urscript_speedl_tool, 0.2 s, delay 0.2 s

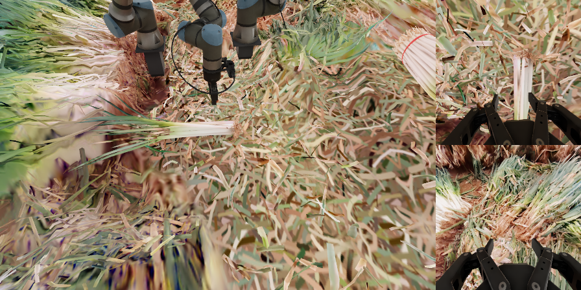R 181 251 1720, -4 87 49, 100 0 8, 87. L -35 696 825, -1 100 0, 16 0 -99, 72. Camera 873, -1 79 62, 100 2 0

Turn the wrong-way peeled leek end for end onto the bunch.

speedl(in_tool([0.000, 0.000, 0.000, 0.00, 0.00, 0.00]), a=5) # right
rq_move(1) # right
speedl(in_tool([0.002, -0.001, 0.002, 0.00, 0.02, 0.00]), a=5) # left
rq_move(0) # left
